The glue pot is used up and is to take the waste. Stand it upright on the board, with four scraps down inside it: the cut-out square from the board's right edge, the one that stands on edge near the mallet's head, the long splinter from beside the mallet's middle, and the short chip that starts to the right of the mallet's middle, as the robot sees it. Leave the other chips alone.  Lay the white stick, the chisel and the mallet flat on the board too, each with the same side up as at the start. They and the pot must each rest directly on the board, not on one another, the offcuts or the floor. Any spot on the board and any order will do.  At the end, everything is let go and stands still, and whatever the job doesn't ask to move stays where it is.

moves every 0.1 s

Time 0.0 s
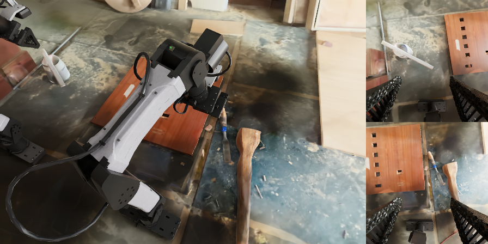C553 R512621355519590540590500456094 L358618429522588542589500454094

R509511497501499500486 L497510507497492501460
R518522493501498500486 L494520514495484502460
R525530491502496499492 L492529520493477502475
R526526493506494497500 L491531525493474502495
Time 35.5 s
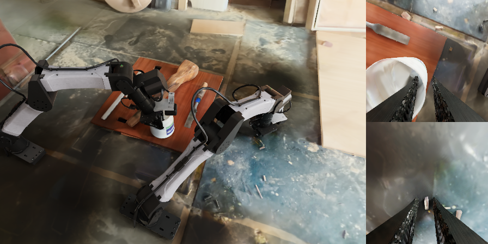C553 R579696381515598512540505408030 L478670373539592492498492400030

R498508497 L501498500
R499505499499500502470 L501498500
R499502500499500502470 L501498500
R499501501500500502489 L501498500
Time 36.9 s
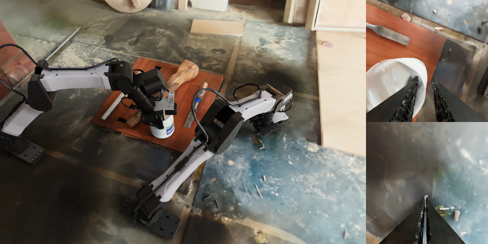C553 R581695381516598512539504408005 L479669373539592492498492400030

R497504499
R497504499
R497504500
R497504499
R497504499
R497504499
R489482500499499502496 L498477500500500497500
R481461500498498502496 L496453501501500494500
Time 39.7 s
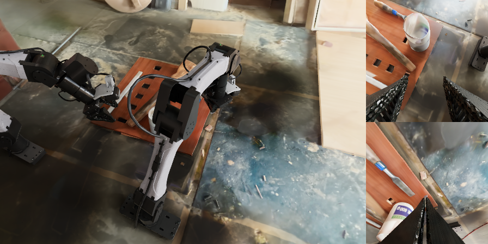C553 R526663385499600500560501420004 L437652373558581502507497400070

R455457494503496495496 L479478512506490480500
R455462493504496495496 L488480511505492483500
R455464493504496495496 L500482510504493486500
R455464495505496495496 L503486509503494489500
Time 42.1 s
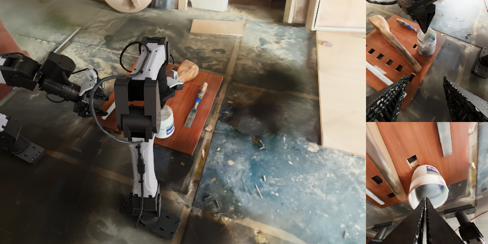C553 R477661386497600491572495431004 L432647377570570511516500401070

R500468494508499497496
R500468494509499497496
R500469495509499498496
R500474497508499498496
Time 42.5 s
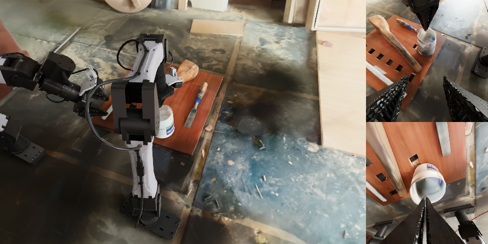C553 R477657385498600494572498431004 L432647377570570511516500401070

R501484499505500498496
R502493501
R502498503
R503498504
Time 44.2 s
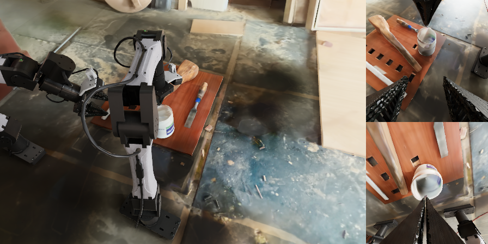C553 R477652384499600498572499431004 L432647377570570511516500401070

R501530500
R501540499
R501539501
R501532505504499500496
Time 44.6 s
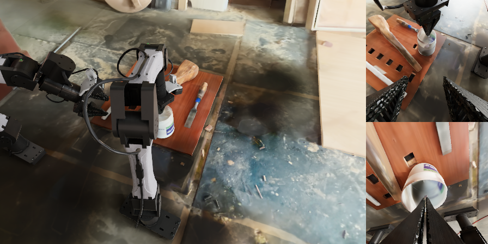C553 R477663382499600494572496431004 L432647377570570511516500401070

R501527506505499500496
R501523505504499500496
R501518504504499500496
R501515503503499500496
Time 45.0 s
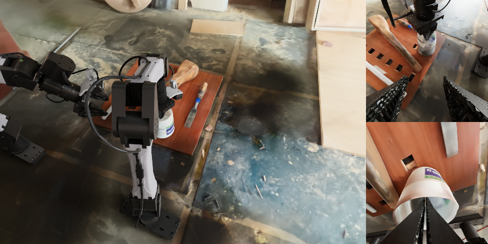C553 R477671384500600497572498431004 L432647377570570511516500401070

R500514500
R500513499
R500513498
R500512498
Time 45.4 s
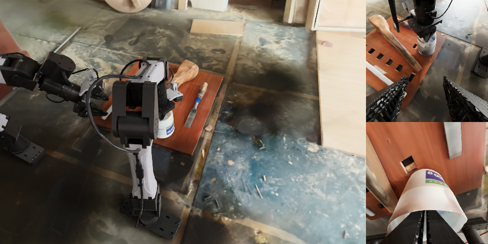C553 R477674384500600498572499431004 L432647377570570511516500401070

R500512498
R500512497
R500510496
R499509496
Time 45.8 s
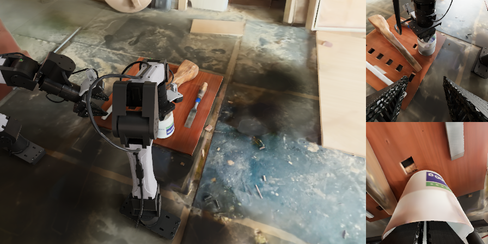C553 R477676385500600499572499431004 L432647377570570511516500401070

R499507496
R499507496
R499507495
R499507495
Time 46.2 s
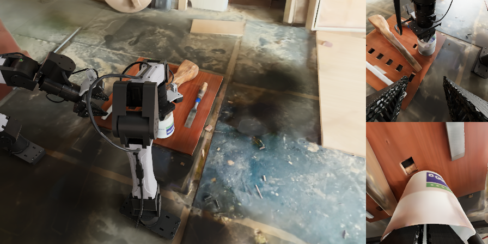C553 R477676384500600499572499431004 L432647377570570511516500401070

R499506495
R500503498
hold
hold
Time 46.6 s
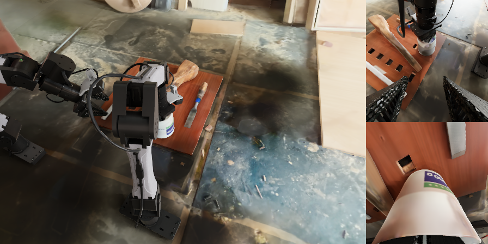C553 R477677384500600498572499431004 L432647377570570511516500401070

hold
hold
R500500499500500501514
R500500499500500501509
R499500499500500501506
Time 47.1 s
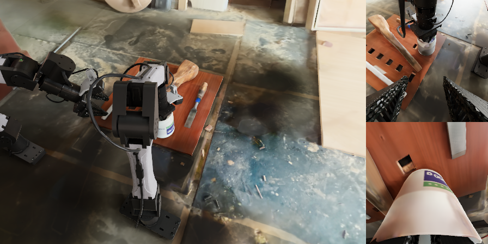C553 R477678384500600498572499431015 L432647377570570511516500401070

R499499500
R499475500
R500451500
R504430498
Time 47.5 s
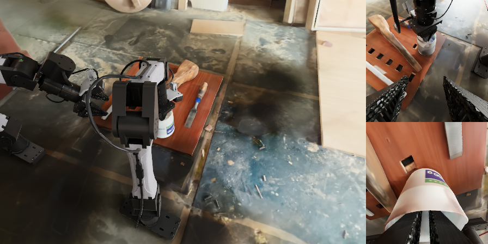C553 R477671385500600499573500431013 L432647377570570511516500401070

R508420493500499500500
R519441477497497500500
R530463466494495500500
R537483460493493500500
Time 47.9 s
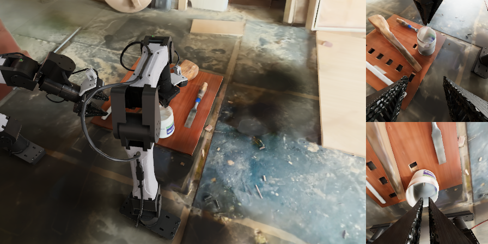C553 R482655385500600503574502433013 L432647377570570511516500401070

R539492464495492501500
R537497467496490501500
R536501469497489501517
R535504471498488500517
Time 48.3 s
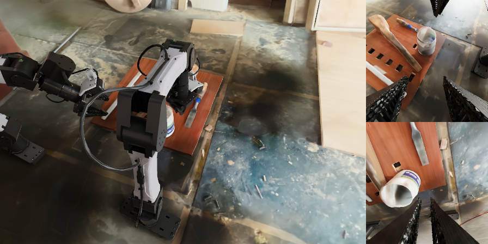C553 R497655374499600498578500437025 L432647377570570511516500401070

R535505473499488500510
R536506477501489499500
R538507481502489499500
R538508482502489499500
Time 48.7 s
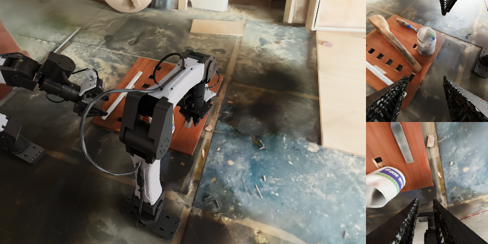C553 R509659366498600496582500443030 L432647377570570511516500401070

R539508483503488499500
R539509482503488498500
R538510482502488498500
R538511483502488499500
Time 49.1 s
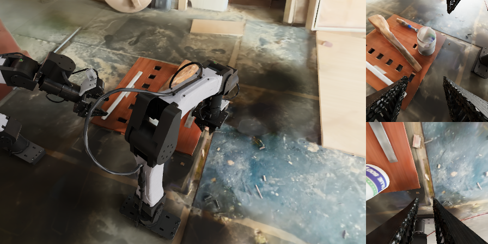C553 R519662360498600497586501449030 L432647377570570511516500401070

R539511483502488499500
R539515483501489499500
R539519482499489500500
R539522482498488501500
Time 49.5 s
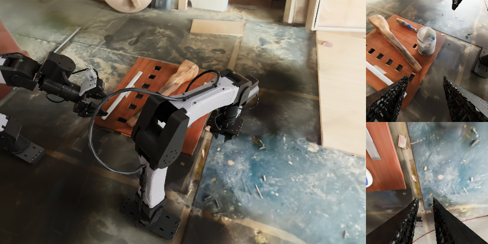C553 R533664352500600500591500458030 L432647377570570511516500401070

R539523482498489502500
R541520482499489501500
R543517484500489500500
R545513486501489498500
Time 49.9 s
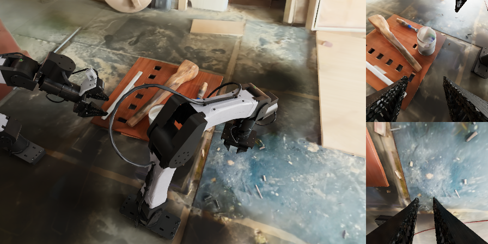C553 R544670345497600498594502465030 L432647377570570511516500401070

R546513486501489498500
R546513485501489498500
R546514484501489499500
R545516483500489499500
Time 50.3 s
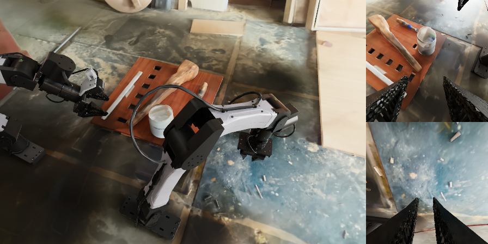C553 R556674339498600499596502473030 L432647377570570511516500401070

R545517482500490500500
R542517483500490500500
R530513488500492500500
R522516491500493500500
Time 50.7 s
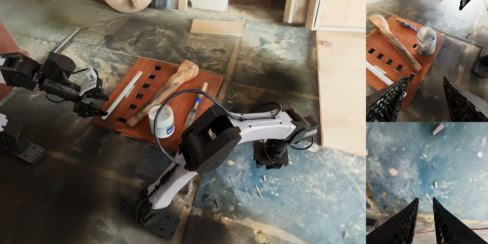C553 R567678333499600499598501480030 L432647377570570511516500401070

R518518494500494500500
R520521495500495500500
R520521494
R516519495
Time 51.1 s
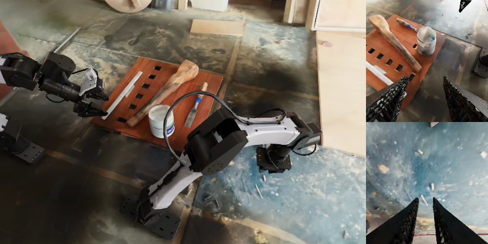C553 R570683331498600499599502485030 L432647377570570511516500401070

R513516498
R511515500
R509517499
R507519498
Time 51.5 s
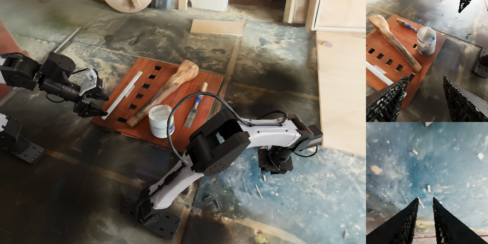C553 R573685332500600500599500486030 L432647377570570511516500401070

R505520497
R504520497
R502519496499500503500
R500518496499500504500
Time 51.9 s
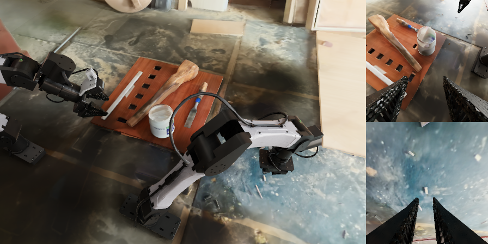C553 R574686332502600500599499487030 L432647377570570511516500401070

R499517496499501504500
R499515496499501504500
R499515496499501503500
R498515496499501503500
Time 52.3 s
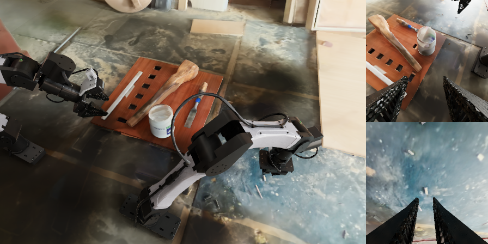C553 R574687332501600500599499487030 L432647377570570511516500401070

R499513497499501503500
R498508498
R499503499
R500498500
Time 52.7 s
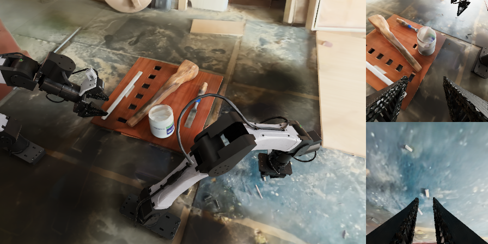C553 R574691331498600499599502486030 L432647377570570511516500401070

R501497500
R500498500
R501498500
R500498500
R500498500
R501498500
R501498501
R500498500
R501504501500493500500
R502508501500487500500
R502512501500484500500
R502515501500488500500
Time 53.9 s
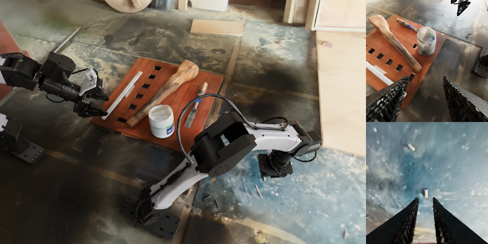C553 R574691331499600500600501495030 L432647377570570511516500401070

R500517500500492500500
R498519500500495501500
R498519499500496501500
R499518500500497501500
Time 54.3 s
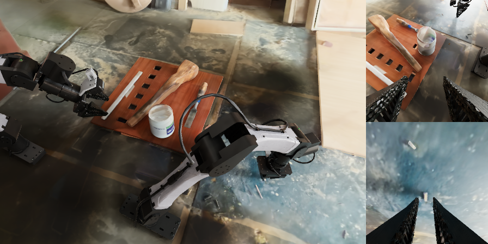C553 R574694331500600500600500500030 L432647377570570511516500401070

R499516500
R498514500
R498512500
R497510500
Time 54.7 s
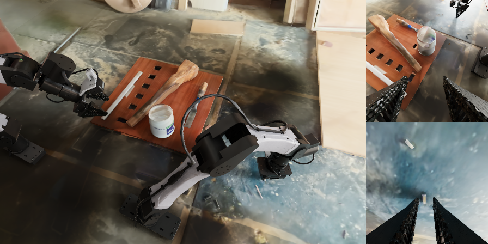C553 R575695331500600500600500500030 L432647377570570511516500401070

R497510499
R497510499
R496509500
R497506500
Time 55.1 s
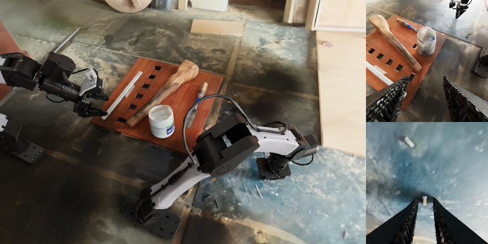C553 R575696331499600500600501501030 L432647377570570511516500401070

R498504500
R498505500
R498505500
R498504500
R498504500
R498504500
R498505500
R498504500
R498505500
R498505500
R499502500500500501470
R500500501500500501470
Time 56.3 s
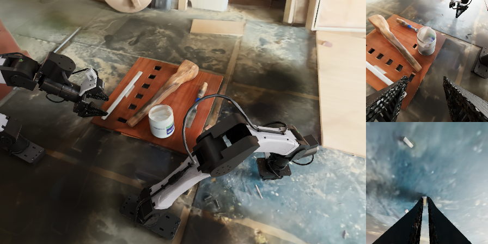C553 R575696331500600500600500501009 L432647377570570511516500401070

R498500500500500502489
R498500500500500502494
R498500500500500502494
R498500500500500502494
hold
R491479504
R484458508
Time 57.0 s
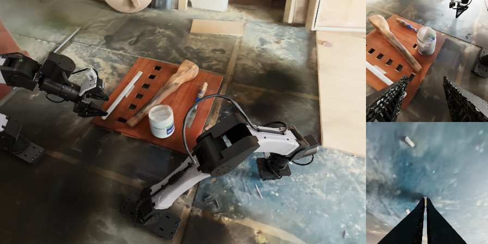C553 R574696331498600499600502501006 L432647377570570511516500401070

R468445517500499501494
R458435526
R465441525501499496494
R457444526501500497494
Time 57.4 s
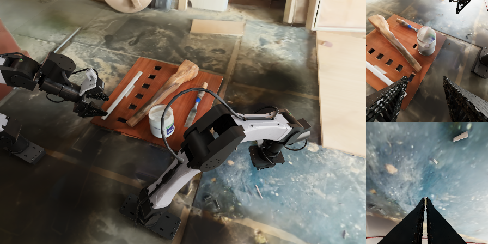C553 R565683337498600499600502506006 L432647377570570511516500401070

R452450523
R441449523500502500494
R438442527
R437439529
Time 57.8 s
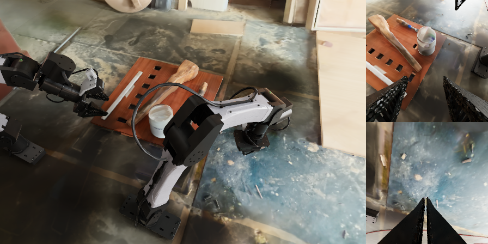C553 R551672346498600499600502508006 L432647377570570511516500401070

R437441526501503499494
R442452520500504500494
R449458516500504499494
R456460515501505498494
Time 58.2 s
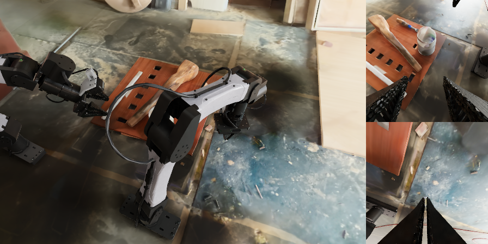C553 R534662354495600496599505510006 L432647377570570511516500401070

R458463517502504496494
R457466518503504496494
R456469518504504496494
R456473517504504496494
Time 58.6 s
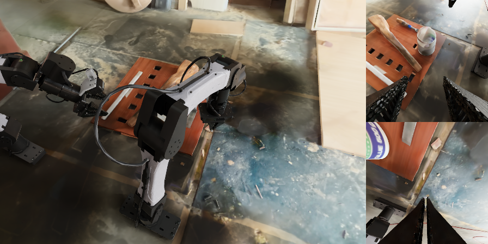C553 R523659361496600495599505511006 L432647377570570511516500401070

R456477517504504496494
R456480517504504497494
R455483516503505497494
R455484515503505498494
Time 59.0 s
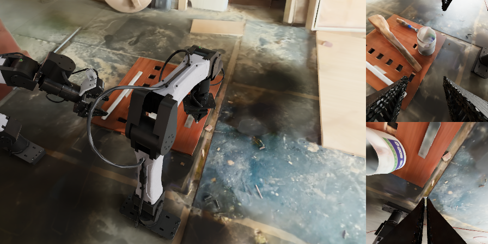C553 R509657369497600496599503513006 L432647377570570511516500401070

R456484514503505498494
R457484515503505498494
R457484516503505498494
R458484518504504498494
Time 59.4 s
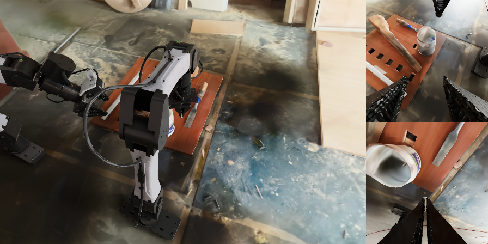C553 R495656375498600496599502514006 L432647377570570511516500401070

R459485520504504498494
R459488520503505499494
R462497519502505499494
R465503517501505499494
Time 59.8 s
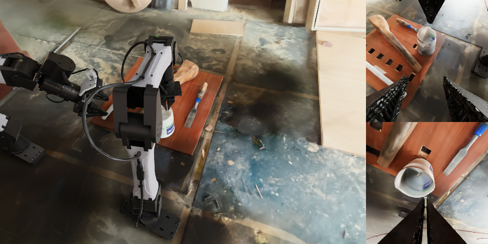C553 R483656381499600496599501515006 L432647377570570511516500401070

R476511511502505499494
R485516510503504499494
R493523508505504499494
R496528506504504499494
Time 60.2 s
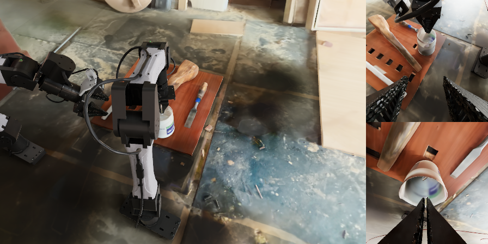C553 R479663382499600493599502513006 L432647377570570511516500401070

R496518508505503499494
R496514510507502499494
R496514511507501499494
R495518507505501499494
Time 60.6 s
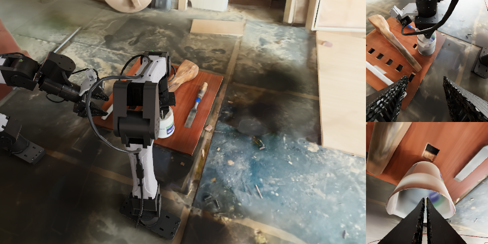C553 R479670382499600493599502512006 L432647377570570511516500401070

R495514507505501499494
R495511508506501499494
R496509508505501499494
R496508507505501499494
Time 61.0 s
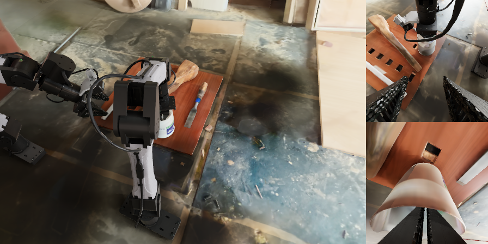C553 R479675382499600495599501512006 L432647377570570511516500401070

R496507507504501499494
R495507505504501500494
R495506505503502500494
R495504504503501500494
